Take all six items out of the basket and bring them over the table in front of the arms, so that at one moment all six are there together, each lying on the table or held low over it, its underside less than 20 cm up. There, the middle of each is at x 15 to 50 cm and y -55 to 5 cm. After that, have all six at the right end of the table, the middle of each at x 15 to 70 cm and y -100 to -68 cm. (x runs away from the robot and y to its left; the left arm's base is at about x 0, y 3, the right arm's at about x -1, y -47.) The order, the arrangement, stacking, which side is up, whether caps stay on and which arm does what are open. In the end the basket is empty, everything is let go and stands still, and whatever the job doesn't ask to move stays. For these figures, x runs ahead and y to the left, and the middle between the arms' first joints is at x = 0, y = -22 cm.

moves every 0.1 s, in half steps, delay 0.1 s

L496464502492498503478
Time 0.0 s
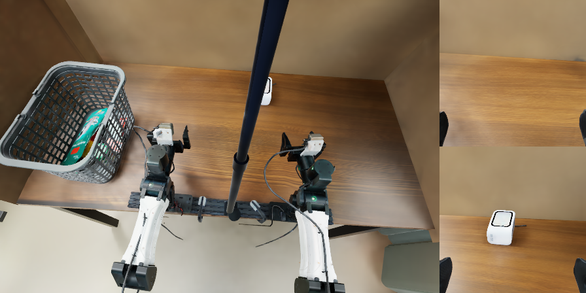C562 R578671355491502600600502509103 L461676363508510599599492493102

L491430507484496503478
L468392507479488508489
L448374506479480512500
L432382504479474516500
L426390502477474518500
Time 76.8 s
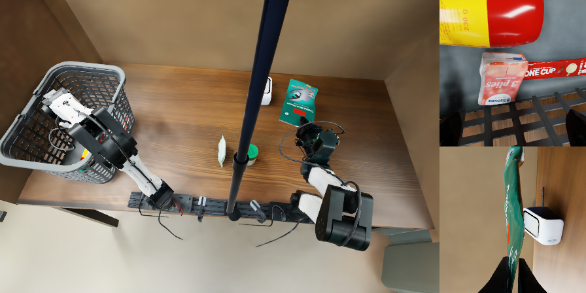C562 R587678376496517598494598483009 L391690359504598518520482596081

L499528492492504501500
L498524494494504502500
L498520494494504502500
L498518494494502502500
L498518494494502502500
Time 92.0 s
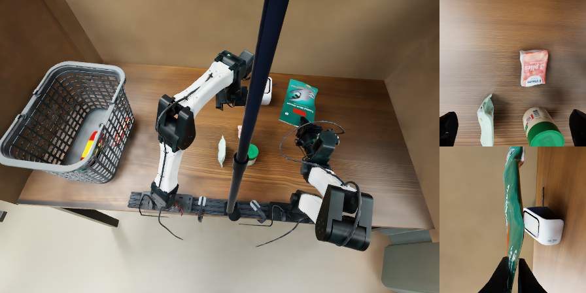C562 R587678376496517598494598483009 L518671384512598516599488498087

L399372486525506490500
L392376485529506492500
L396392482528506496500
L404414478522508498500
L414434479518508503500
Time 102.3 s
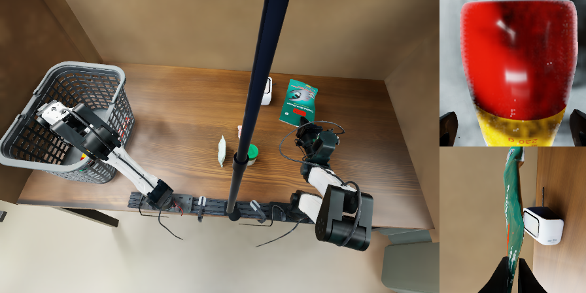C562 R587678376496517598494598483009 L371708353498600501597503477087

L515532489493496491500
L511530491493496491500
L507528493493498491460
L504524496493498493460
L502518496495498492460
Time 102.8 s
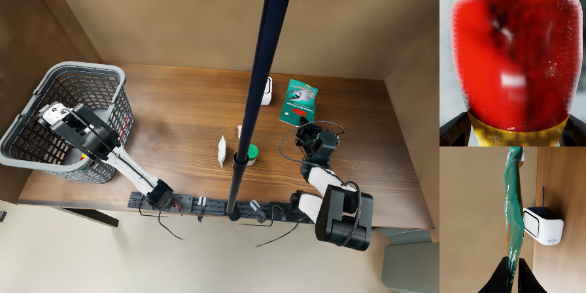C562 R587678376496517598494598483009 L371709353498600501597502477062

L502518496496498494460
L502518496496498494460
L502518496496498494460
L502518496496498494490
L502518496496498494490
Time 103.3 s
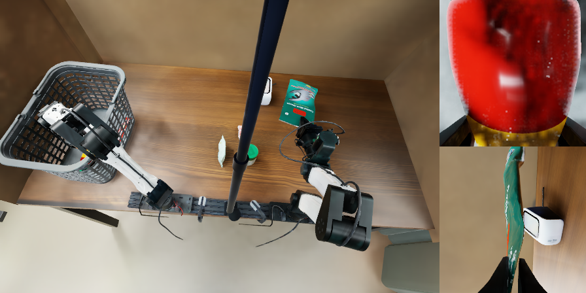C562 R587678376496517598494598483009 L371709353500600500597500477058

L502518496
L502518496
L504518496
L504518496
L498478500
L492440505
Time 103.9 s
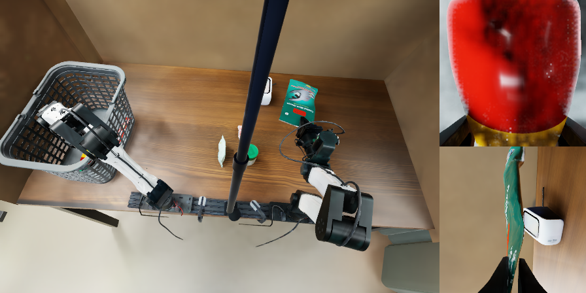C562 R587678376496517598494598483009 L371709353501600500597499478058

L495394514503500508490
L496356524512502523490
L514338525519504533490
L516360521519504531490
L524350524521506534490
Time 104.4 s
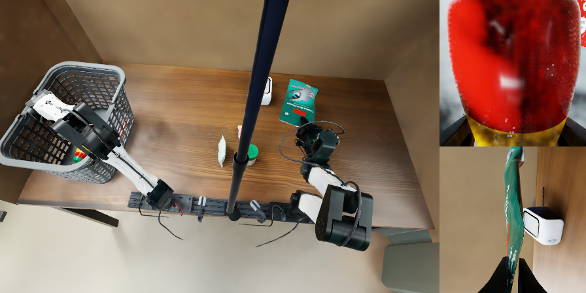C562 R587678376496517598494598483009 L373695354500600500597500478058

L538350519521506532490
L548334522523508534490
L536364517521506530490
L533358515523504532490
L539356513523504530490
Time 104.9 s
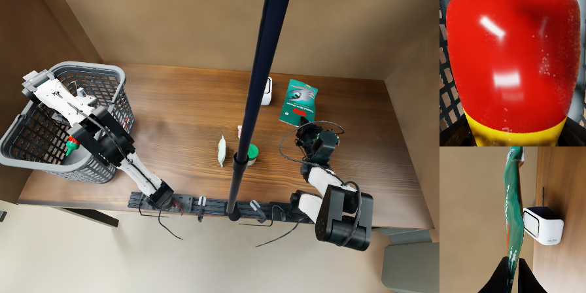C562 R587678376496517598494598483010 L379671357484598512595518474058

L554338518527506532490
L541364515527504530490
L545360510529502530490
L559362511528502526490
L578350518534502525490
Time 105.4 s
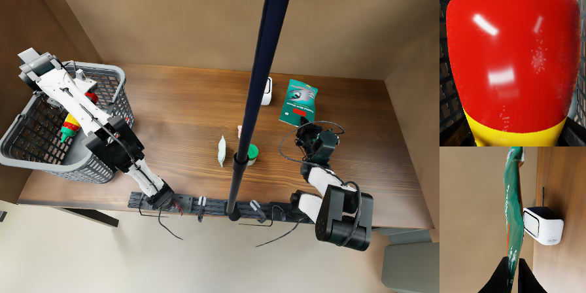C562 R587678376496517598494598483010 L387652360474594522591531474058

L596344516542500523490
L609348511545496516490
L607382507541492507490
L601412506536490499490
L593436503533488491490
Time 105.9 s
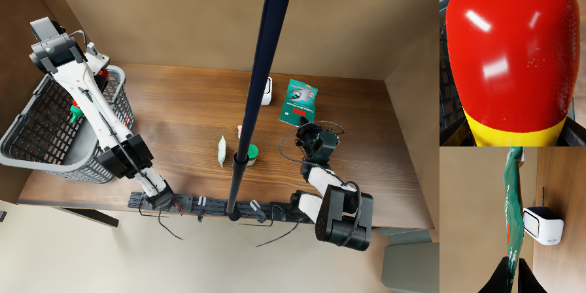C562 R587678376496517598494598483010 L405631366469586541588542479058

L568450496528488494490
L572462492525488490490
L582476491523488486490
L594488494520490480490
L570490492517490483490
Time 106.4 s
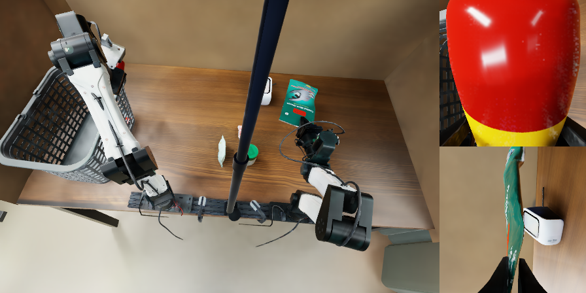C562 R587678376496517598494598483010 L421627368475583550592536486058

L564502493513490483490
L568516495511490481490
L580526496508494477490
L559514491509492483490
L555520489507492483490
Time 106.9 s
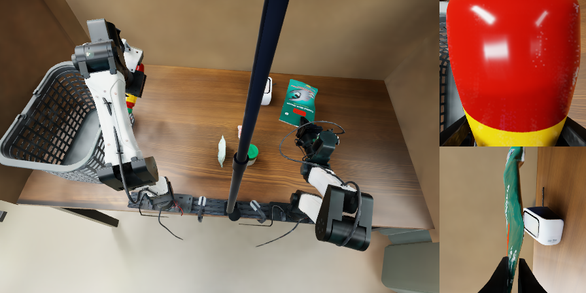C562 R587678376496517598494598483010 L435633370486586550597523489058

L559528491505494484490
L569540490501496482490
L553528492501496486490
L550532492499496486490
L550538492499496488490
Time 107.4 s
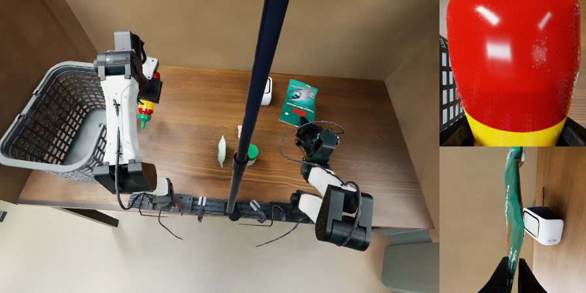C562 R587678376496517598494598483010 L446642370494589545599512489058

L557552491495496486490
L545536490497496488490
L543536490497496490490
L546544492497496490490
L552558492491498491490
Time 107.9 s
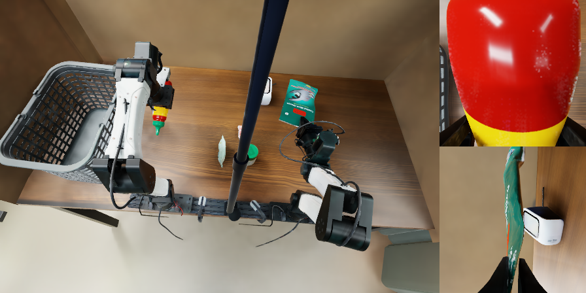C562 R587678376496517598494598483010 L455654371499593538599505490058

L539544489493498493490
L540546493491498493490
L542558497490498495490
L550572496486498495490
L538558493488498495490
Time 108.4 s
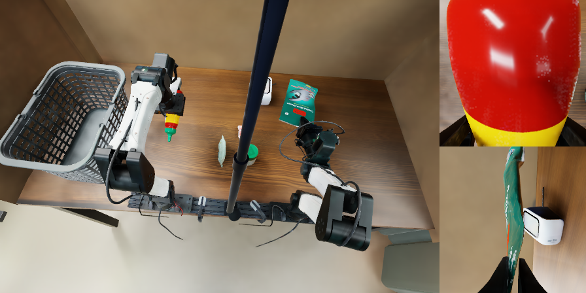C562 R587678376496517598494598483010 L463666371503596529599500490058

L535554491488496497490
L540558495488496497490
L548570494486498497490
L535558491486496499490
L535556489486496499490
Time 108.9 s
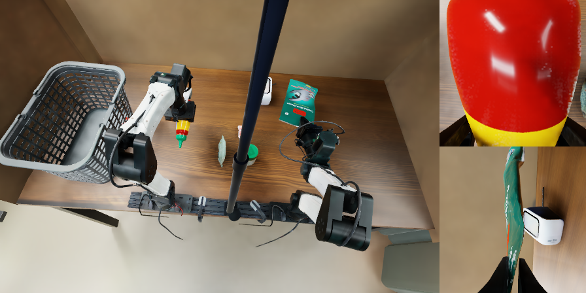C562 R587678376496517598494598483010 L472681371504599517600498491058

L540560493488496501490
L546572492486496501490
L535558487486496501490
L531558487488496503490
L533560491488496503490
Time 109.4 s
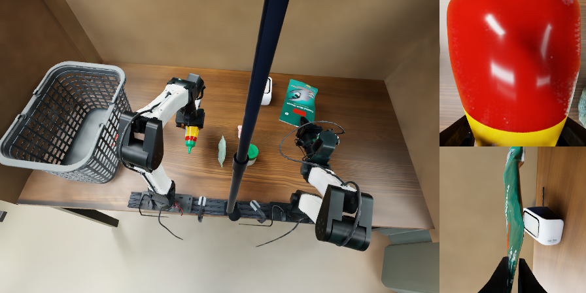C562 R587678376496517598494598483010 L478692371502600508600498493058

L537570489486496503490
L527560484488496505490
L517550485492496503490
L511540487
L507540487
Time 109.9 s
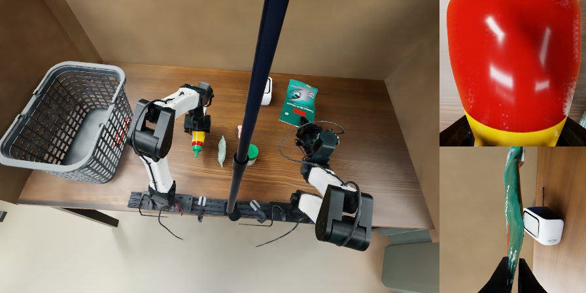C562 R587678376496517598494598483010 L483705372500600501600500496058

L507536483
L507528483
L505522486
L505520486
L505518486
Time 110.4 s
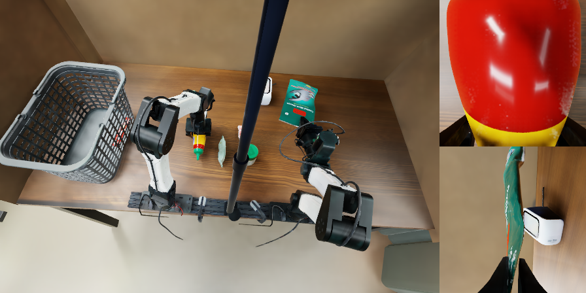C562 R587678376496517598494598483010 L484711372500600501600500497058

L505518486
L505518486
L505514486
L505508484
L505504486
